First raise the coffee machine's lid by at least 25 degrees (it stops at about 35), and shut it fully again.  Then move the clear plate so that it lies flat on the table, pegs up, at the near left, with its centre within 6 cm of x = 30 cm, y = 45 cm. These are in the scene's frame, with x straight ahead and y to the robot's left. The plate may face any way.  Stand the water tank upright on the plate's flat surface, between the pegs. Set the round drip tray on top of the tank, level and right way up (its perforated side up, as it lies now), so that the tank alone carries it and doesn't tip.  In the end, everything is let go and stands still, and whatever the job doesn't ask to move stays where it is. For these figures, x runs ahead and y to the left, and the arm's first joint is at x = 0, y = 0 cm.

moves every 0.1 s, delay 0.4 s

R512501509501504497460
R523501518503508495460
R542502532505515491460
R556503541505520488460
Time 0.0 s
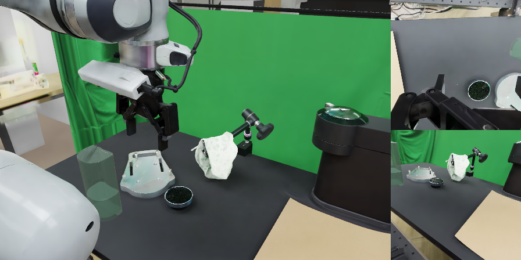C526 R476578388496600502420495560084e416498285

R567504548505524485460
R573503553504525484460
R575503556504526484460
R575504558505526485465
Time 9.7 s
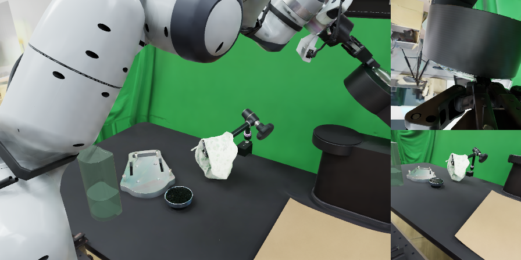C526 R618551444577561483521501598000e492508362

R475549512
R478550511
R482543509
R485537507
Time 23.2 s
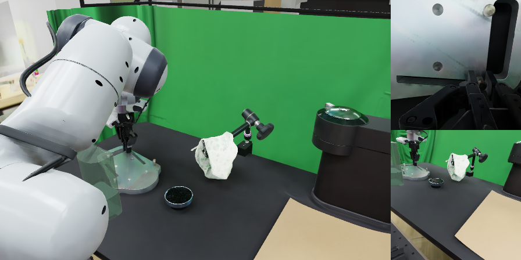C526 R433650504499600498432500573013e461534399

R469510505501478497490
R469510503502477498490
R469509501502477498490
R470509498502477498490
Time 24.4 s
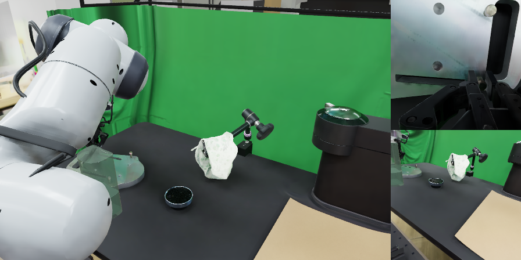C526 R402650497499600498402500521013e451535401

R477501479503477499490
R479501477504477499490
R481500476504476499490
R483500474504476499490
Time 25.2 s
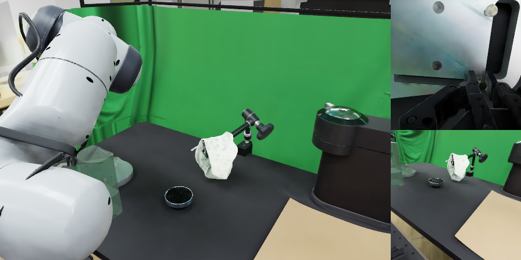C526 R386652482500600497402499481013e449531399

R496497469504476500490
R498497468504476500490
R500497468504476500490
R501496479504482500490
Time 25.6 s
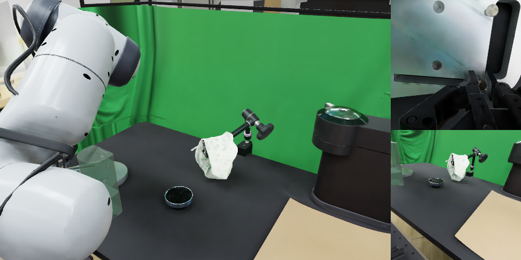C526 R381653472501600497408499461013e449527397

R503496481503483500490
R504496484503484500490
R503496485504484501490
R502496491504488501490
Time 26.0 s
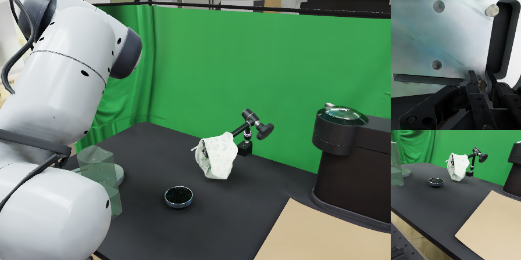C526 R380653461501600497418499443013e450522395

R501496493504489501490
R501496495504490501490
R500496496504490501490
R500496497504490501490
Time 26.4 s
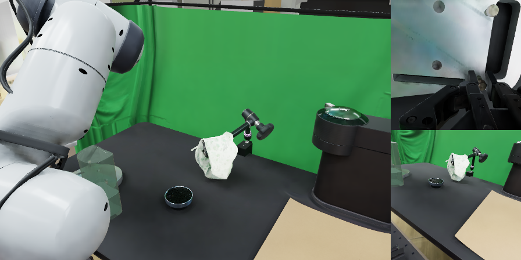C526 R381653455501600497425499433013e452519393

R499496499504491501490
R498498501504492501490
R498500502504493501490
R497500504504494501490
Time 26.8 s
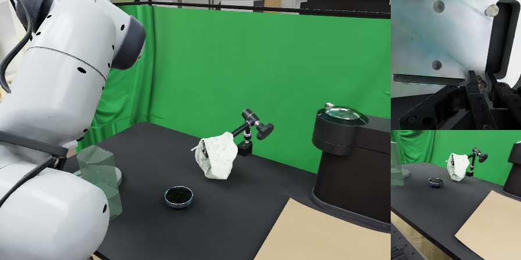C526 R381653451501600497430499428013e453517391

R497499506504495502490
R496498508504496502490
R496498508504496502490
R496498509504496502490
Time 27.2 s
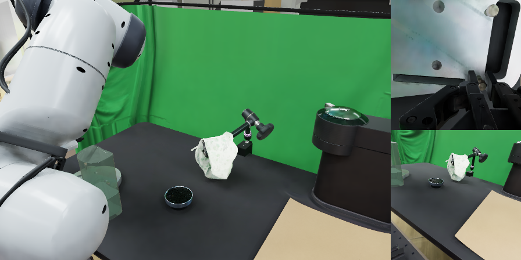C526 R382653448502600497434499425013e453516391

R496497509504496501490
R496497509503497501490
R496497509503497501490
R497497508
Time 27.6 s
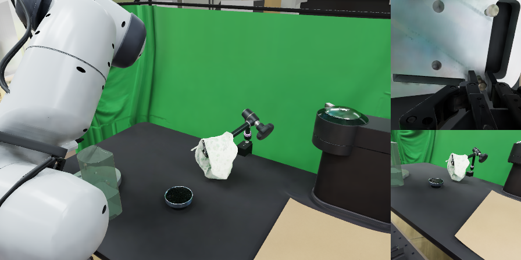C526 R382654448502600498434499425013e453516391

R497497506
R498498504
R499498503
R499499502
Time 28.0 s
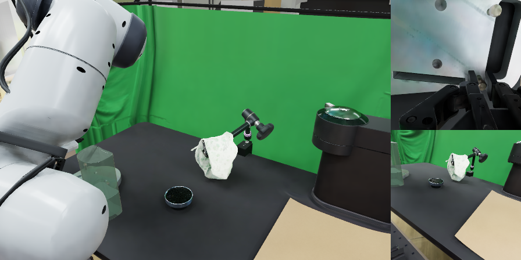C526 R382654448501600500436500423013e453516391

hold
hold
hold
hold
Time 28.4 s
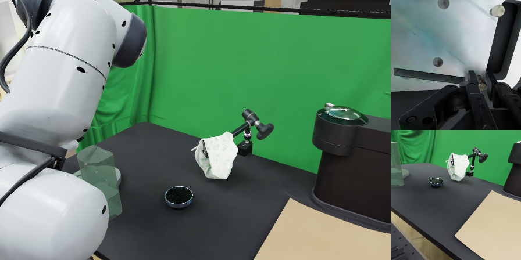C526 R381653449500600501437501422013e453516391

R500500500499501500523
R500500500499501500523
R500500500499501500522
R503506494498501499513
R505511490497501499505
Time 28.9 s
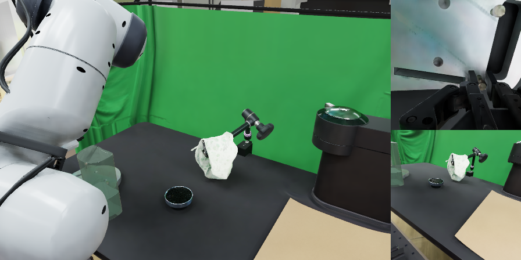C526 R381653450500600501437501422013e453516391

R505512489496501499500
R503511491497501500500
R501509493
R499506496
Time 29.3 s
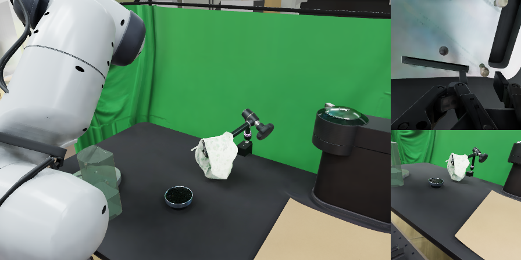C526 R380650452500600504437503422035e453515390

R497503498
R497501500
R497499501
R497499502
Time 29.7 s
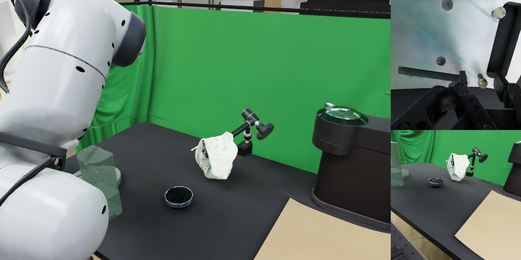C526 R382652450501600501437502422035e453516390

R497499502
R498485502
R499472502
R504453500501500500540
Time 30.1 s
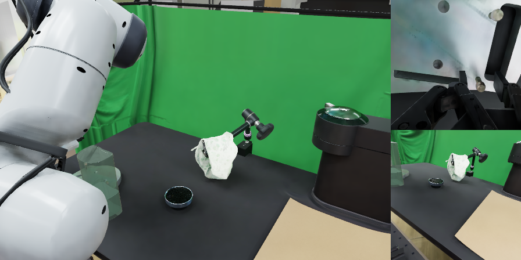C526 R382653449501600500437501422035e453516391

R511438499501499499540
R525425493501498497540
R535420487501497495537
R543418482501497494529
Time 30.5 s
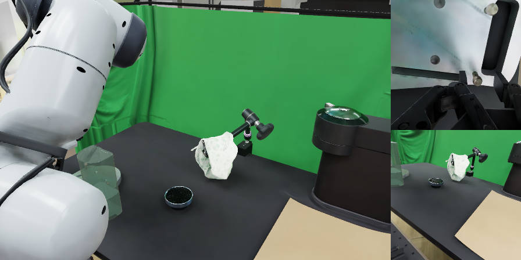C526 R380652449499600500436499423035e453516391

R549419479501497494520
R554423476501497493512
R555433477502498493500
R550454479502498491500
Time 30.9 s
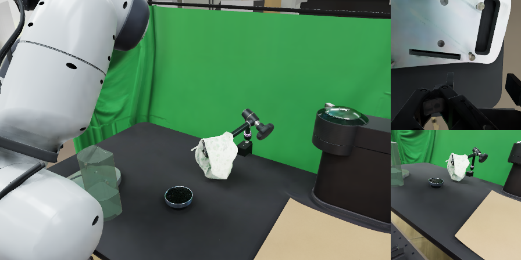C526 R381630451495600500435497424068e457505380

R555474477501498491500
R550489479500498491500
R559488476500498494500
R564490476500498496500
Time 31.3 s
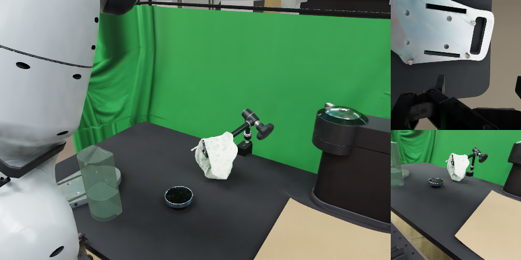C526 R390606447492600500436495423084e459492360

R568489476501497498500
R557489479
R545489482501498502500
R527490488502498502500
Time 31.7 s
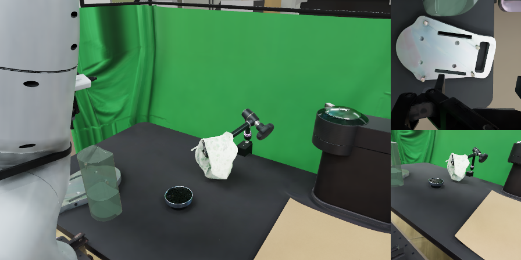C526 R403601440500600500436500423084e460487347

R515491493502498500500
R508493498502497498500
R506493500502497497500
R507494502503498496500
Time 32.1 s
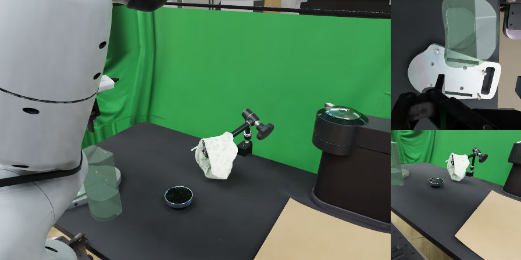C526 R419601434500600499436500423084e473489340

R508494503503498496500
R508495503502499497500
R506496502
R504498501
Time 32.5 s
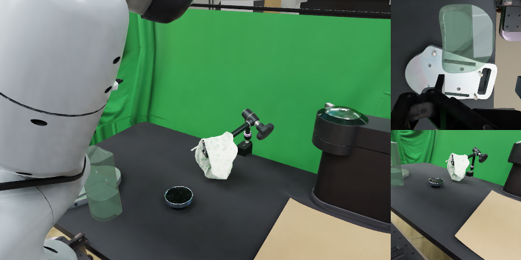C526 R420600432498600499437498423084e479490337

R502498501
hold
hold
hold
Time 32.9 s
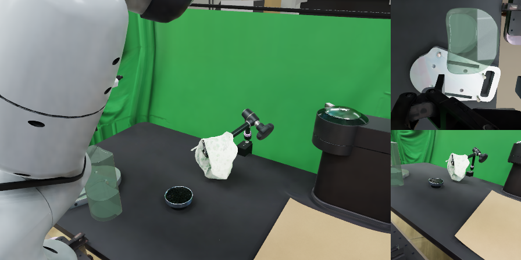C526 R422599433501600501438501421084e478490336

hold
hold
R498512505
R496523510500499500500
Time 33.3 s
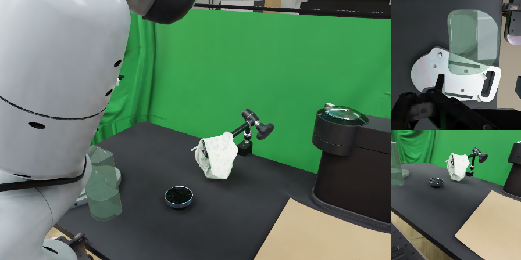C526 R423598433500600501438501422084e479491336

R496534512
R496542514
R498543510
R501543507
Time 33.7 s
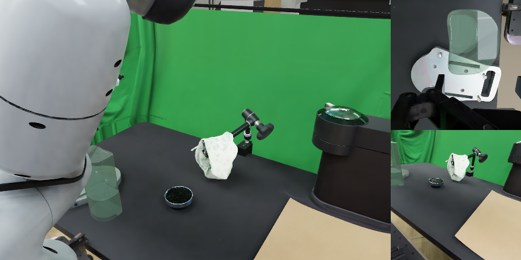C526 R422599433500600501438501422084e479490337

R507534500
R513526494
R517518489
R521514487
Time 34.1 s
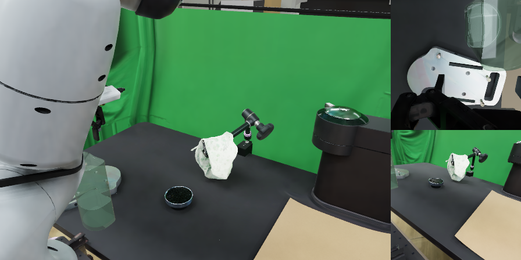C526 R421609435500600500437500422084e475490342

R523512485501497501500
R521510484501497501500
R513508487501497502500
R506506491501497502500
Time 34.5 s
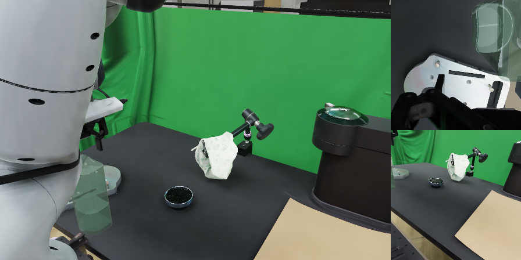C526 R424616432501600500437500423084e472489344

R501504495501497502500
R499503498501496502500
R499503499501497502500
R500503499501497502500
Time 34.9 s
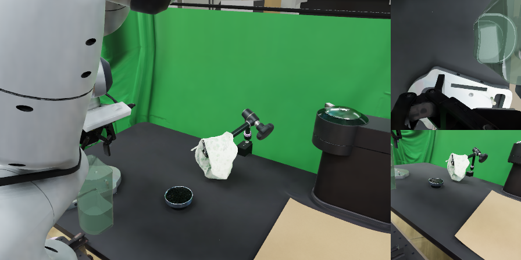C526 R430618429502600500436501423084e474489340

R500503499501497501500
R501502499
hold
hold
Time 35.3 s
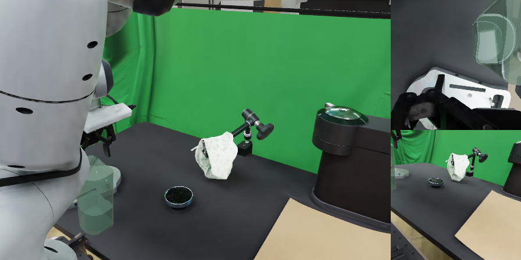C526 R430618428501600500437501422084e475489339

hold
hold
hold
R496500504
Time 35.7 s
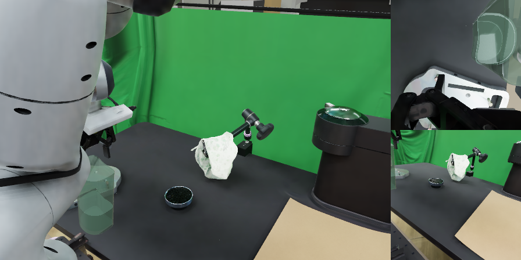C526 R430618428500600501439501421084e475489339

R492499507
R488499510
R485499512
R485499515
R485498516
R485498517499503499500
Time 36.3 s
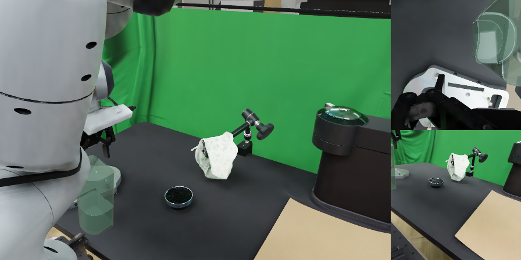C526 R429618428500600501440501420084e475489339

R485498518499503499500
R486498518499503498500
R486498518499503498500
R484497513499502498500
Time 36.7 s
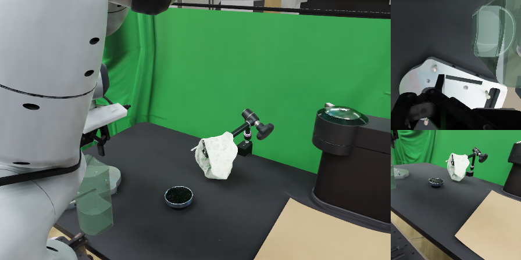C526 R425618430499600502441501419084e474489342

R483496507
R481494497
R481494489500503499500
R480493483499504499500
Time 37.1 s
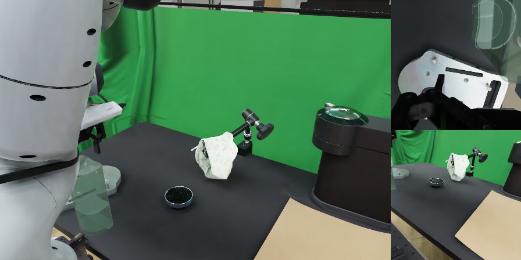C526 R421618433499600501440500420084e470489346

R481495477499505499500
R487497482498505499500
R493498488498504499500
R497498494498504499500
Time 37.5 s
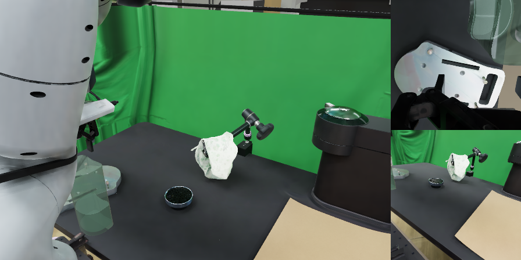C526 R416616433499600502442501419084e468488346

R499498496498504500500
R499498497498504500500
R498498497498504500500
R497498497498503500500
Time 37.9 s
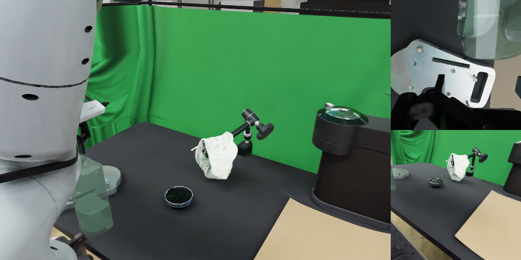C526 R412616429500600502442502419084e467488344

R497498498
R497498499
R497498501
R498498501
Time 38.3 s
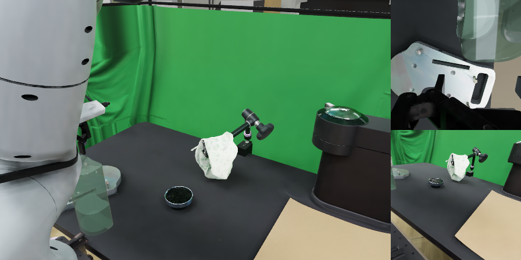C526 R412616428500600502440501420084e467488344

R498498502
R499499501
hold
hold
